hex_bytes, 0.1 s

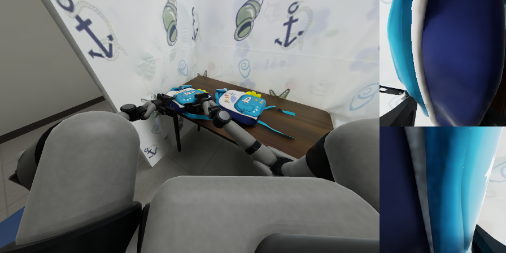R 45 363 563, -35 39 85, -15 -92 36, 51. L -97 359 542, 69 28 67, -19 96 -21, 49. Base. Camera 426, 0 72 69, 100 0 0

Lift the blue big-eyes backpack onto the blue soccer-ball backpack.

7F587B7C580A7FA7FCE1780A77C7E07FB8007F0EA4800800800
